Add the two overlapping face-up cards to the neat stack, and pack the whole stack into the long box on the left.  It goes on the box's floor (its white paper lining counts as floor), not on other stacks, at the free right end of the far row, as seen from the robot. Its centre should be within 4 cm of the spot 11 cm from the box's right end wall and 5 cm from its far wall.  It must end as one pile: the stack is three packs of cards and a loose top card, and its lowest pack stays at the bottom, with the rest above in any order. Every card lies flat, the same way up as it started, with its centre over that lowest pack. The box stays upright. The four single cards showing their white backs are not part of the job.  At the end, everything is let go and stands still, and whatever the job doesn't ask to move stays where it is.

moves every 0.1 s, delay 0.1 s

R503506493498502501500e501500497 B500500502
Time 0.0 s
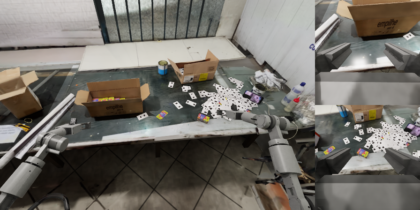C547 R610688410497567574600505500075e616642270 L379703397501568573600500500074e377644257 E500547

R513519476493506504500e503501489
R524537451486511508500e504503479 L501500498
R534549427481517511500e506503470 L501500499
R540554406477521513500e508502462
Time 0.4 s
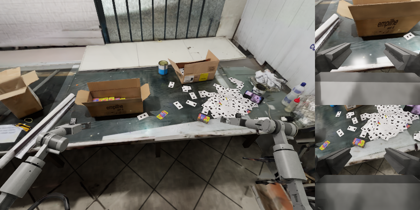C547 R617700394500578562598514484075e617643264 L379703397501568573600500500074e377644257 E500547

R542551390475525512500e509501458
R541543381474528511500e509499457
R538533378474528509500e508496458
R532520385477527506500e508495461
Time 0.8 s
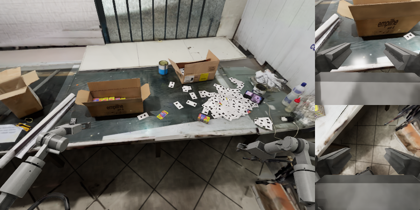C547 R634721344501596527578516440075e620643246 L380703397501568573600500500074e377644257 E500547

R525509402481523504500e506494466
R518503426485517503500e505495476
R510500457491510501500e503497486
R504498487498503500500e501498494
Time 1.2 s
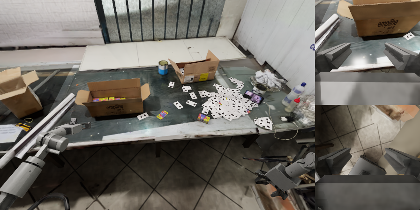C547 R643725306500600501555501417075e622641233 L380703397501568573600500500074e377644257 E500547

hold
R500499503
R500499503
R500499503
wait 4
B505501505
B510502510
B514503514
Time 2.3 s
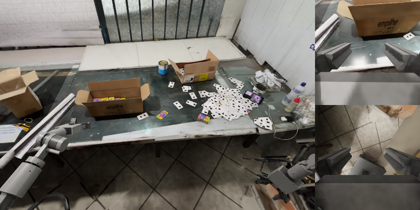C547 R644725303499600499553499415075e622640233 L379703397500568573600500500074e377644257 E500547

B519504516
B521504518
B522505518
B522505518
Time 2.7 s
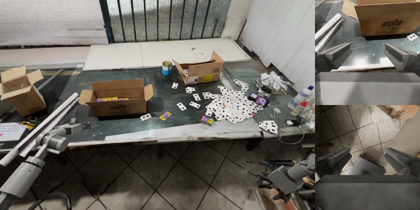C546 R645721307500600499553499415075e624636236 L379699399500568573600500500074e378640259 E500547

B522505519
B522505518
B522504518
B522504518
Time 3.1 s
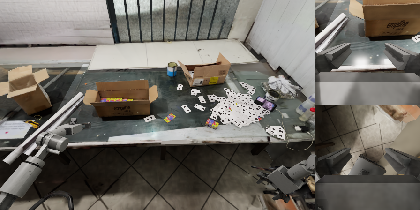C546 R645724306500600499553499415075e624639235 L380702399500568573600500500074e378643259 E500547

B522504519
B522504519
B522505519
B522505519
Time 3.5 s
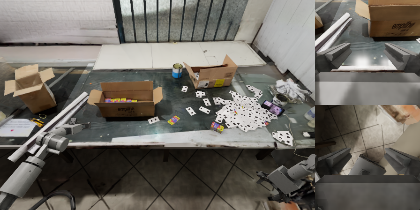C546 R642724309500600499554499416075e621639238 L377701401500568573600500501074e376643260 E500547

B522505518
B523504518
B522504518
B522504518
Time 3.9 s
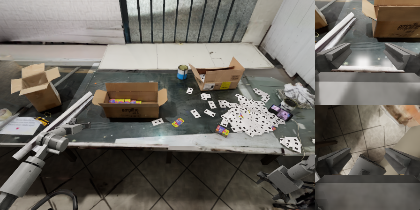C546 R640723308500600499554499416075e620638237 L375701399500568573600500501074e374642259 E500547

B522504518
B522504519
B522504519
B522504519
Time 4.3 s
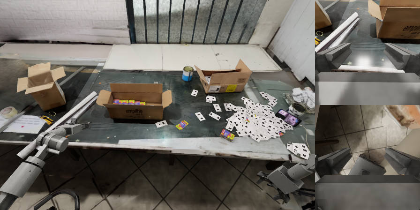C546 R644722308500600499554499416075e624637237 L378699398499568573600500501074e378640258 E500547

B522504518
B523504518
B523504518
B523504518
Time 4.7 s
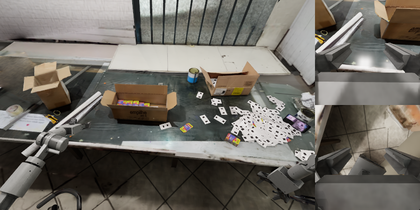C546 R645722307499600499554499416075e624637236 L379700399500568573600500501074e379641259 E500547

B522504519
B522504519
B522504518
B522504518
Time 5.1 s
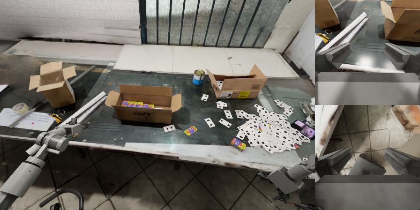C547 R644723309500600499554499416075e623638238 L378700400500568573600500501074e378641260 E500547

B522504518
B522504518
B522504518
B522504519
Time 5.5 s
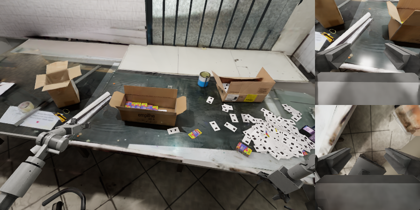C546 R642724307499600499553499415075e621639236 L377701400500568573600500500074e375643260 E500547

B522504519
B522504519
B522504519
B522504518
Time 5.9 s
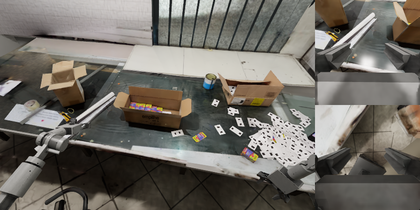C547 R645720302499600499553499415075e625636231 L380698394500568573600500500074e379639254 E500547

B522503518
B522503518
B522503518
B522503519
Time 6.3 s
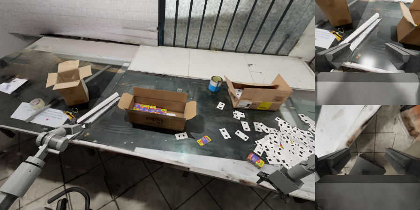C546 R641724306499600499554499416075e621640235 L376702398500568573600500501074e375643258 E500547

B523504519
B523504519
B523504519
B522503518
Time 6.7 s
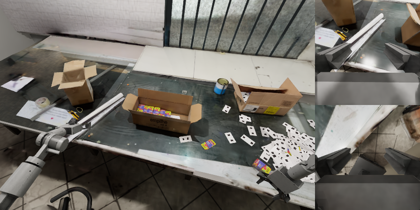C546 R643724307500600499554499416075e622639236 L377702398500568573600500501074e377643258 E500547

B522503518
B522503518
B522503518
B522503518
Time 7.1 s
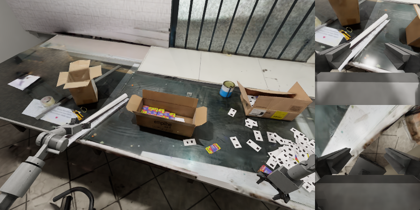C546 R643723307499600499554499416075e622638236 L377701399500568573600500501074e376642259 E500547

B522503518
B522503519
B522503519
B522503519
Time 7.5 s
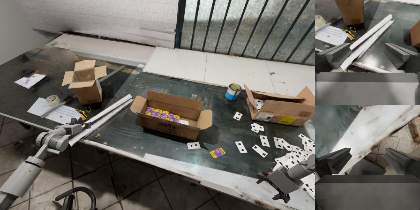C547 R645725306500600499554499416075e625640234 L379702396499568573600500501074e379643256 E500547

B522503518
B522503518
B522503518
B522503519
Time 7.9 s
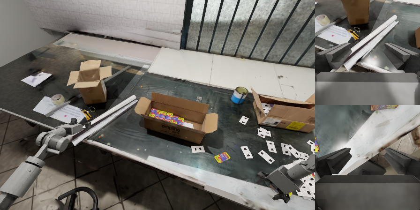C547 R641722308499600499552499415075e619637237 L377699404501568573600500499074e373640263 E500547

B522503519
B522503519
B522503518
B522503518
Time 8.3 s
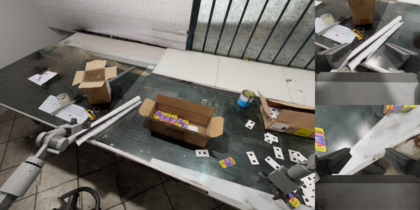C546 R643726304499600499554499416075e622641233 L377703396500568573600500501074e376644256 E500547

B522503518
B522503518
B522503518
B522503519
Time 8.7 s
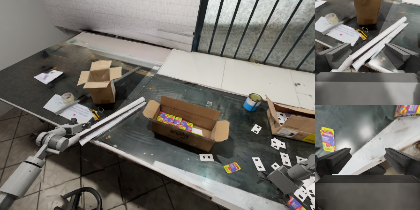C547 R647724302499600499553499415075e626640231 L382702395500568573600500500074e380643254 E500547

B522503519
B522503519
B522502518
B522502518
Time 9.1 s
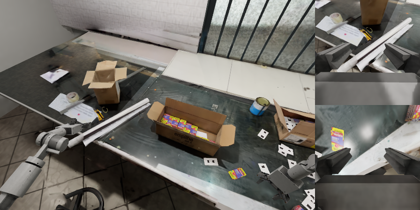C546 R641725306499600499553499415075e620640236 L377702401501568573600500499074e375644261 E500547

B522502518
B522502518
B522503519
B522503519
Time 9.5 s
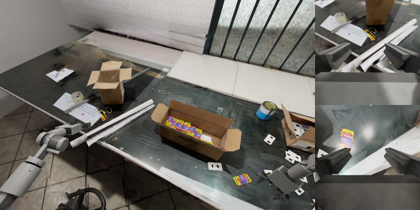C546 R644724305499600499553499415075e623639235 L380701399500568573600500500074e378642259 E500547

B522503519
B522502518
B522502518
B517501513
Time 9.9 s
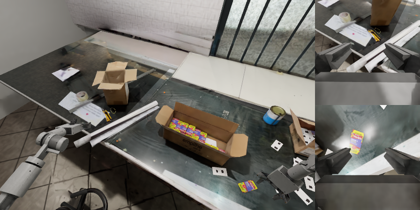C546 R648723308499600499554499416075e627638237 L382700399500568573600500501074e382641259 E500547

B512500509
B508499505
B505499503
hold
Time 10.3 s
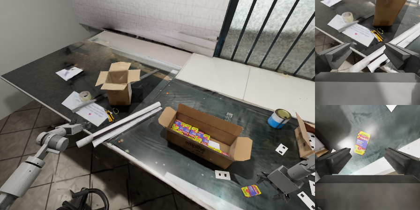C546 R643724304499600499553499415075e621639234 L378701399501568573600500500074e376642259 E500547

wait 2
R500508503500503500500e498501503
R500528508500511500500e494503510
R497547512500518500500e489504515
R491556512500520500500e486505519
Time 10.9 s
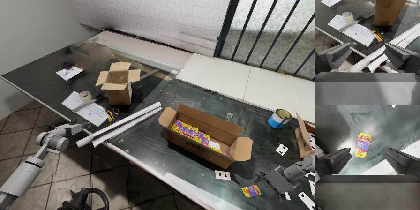C546 R643732307500600499542499409075e620639236 L379701399501568573600500500074e376642259 E500547

R488551508500518500500e487504517
R490533504500511500500e492502512
R495512502500503500500e497501505
R499502501
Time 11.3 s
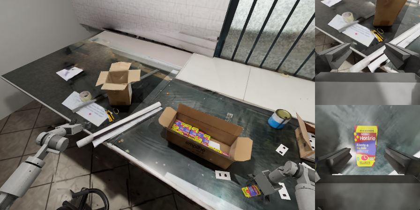C546 R639750309500600499522499402075e616641242 L379701399501568573600500500074e376642259 E500547

hold
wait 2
R499503500e499500502
R498508499e497500503
R498509499e497500503
